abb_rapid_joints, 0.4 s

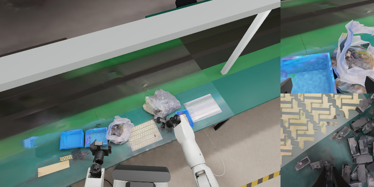R joints -19 -26 27 77 30 -22 72, 589 -160 14, 7 41 -91, 99 -16 1, 9. L joints -37 5 4 -129 6 24 -1, 406 264 173, 92 3 -38, 2 -100 -1, 89. Camera 78 9 1430, 49 2 -87, 6 -100 1
T_ROB_R: MoveAbsJ [-18.8,-25.6,27.0,76.8,30.3,-22.1,72.2], vmax, fine, tool0;
T_ROB_R: g_MoveTo 8.5;
T_ROB_L: MoveAbsJ [-36.9,4.9,3.8,-128.5,5.6,24.3,-0.9], vmax, fine, tool0;
T_ROB_L: g_MoveTo 89.3;

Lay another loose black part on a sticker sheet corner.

T_ROB_R: MoveAbsJ [-19.3,-26.8,27.0,80.3,30.6,-25.1,74.6], vmax, fine, tool0;
T_ROB_R: g_MoveTo 0.0;
T_ROB_L: MoveAbsJ [-36.6,4.9,3.8,-128.5,5.8,24.3,-0.8], vmax, fine, tool0;
T_ROB_L: g_MoveTo 89.2;
